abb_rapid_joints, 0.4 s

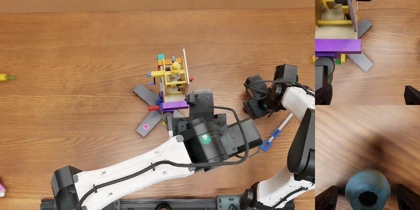R joints -16 105 56 -32 -10 -42, 333 -315 16, 22 12 -97, 47 -88 0, 65. L joints -70 100 101 -76 -32 -71, 211 -69 254, 58 -2 -82, 5 -100 6, 78. Camera 21 36 913, 34 -1 -94, -2 -100 0
T_ROB_R: MoveAbsJ [-16.0,105.2,55.8,-31.8,-9.8,-41.8], vmax, fine, tool0;
T_ROB_R: g_MoveTo 65.5;
T_ROB_L: MoveAbsJ [-70.3,100.3,101.0,-76.4,-32.2,-70.7], vmax, fine, tool0;
T_ROB_L: g_MoveTo 77.7;

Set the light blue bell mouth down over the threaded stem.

T_ROB_R: MoveAbsJ [-17.3,101.4,57.9,-37.8,-10.1,-43.1], vmax, fine, tool0;
T_ROB_R: g_MoveTo 66.0;
T_ROB_L: MoveAbsJ [-68.5,109.2,108.5,-65.0,-29.9,-55.5], vmax, fine, tool0;
T_ROB_L: g_MoveTo 78.2;
